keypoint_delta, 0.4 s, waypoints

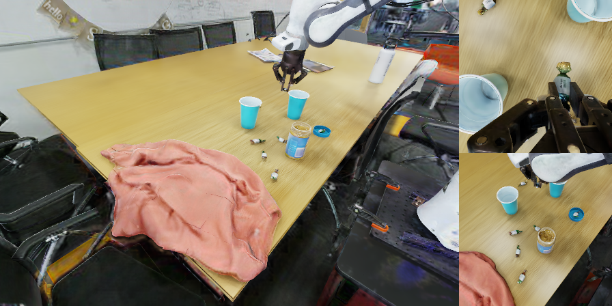R 244 347 912, 1 98 19, 95 5 -30, 18. Camera 533, 3 60 80, 100 -5 0

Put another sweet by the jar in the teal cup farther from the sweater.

R599503634505503421471500430
